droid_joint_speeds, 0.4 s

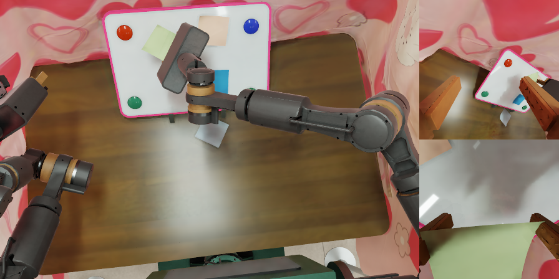R joints 9 112 140 54 88 -41 30, 592 71 211, 55 21 -81, -75 56 -36, 70. L joints -143 -99 111 -139 -6 143 -58, 480 346 372, 73 -19 -65, 21 -84 49, 53. Camera 199 24 1132, 17 -2 -98, -11 -99 0

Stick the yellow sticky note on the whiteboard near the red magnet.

[-0.21, 0.06, 0.32, -0.68, 0.76, -0.21, 0.68, 0.18, 0.00, 0.00, 0.00, 0.00, 0.00, 0.00, 0.00, 0.28]
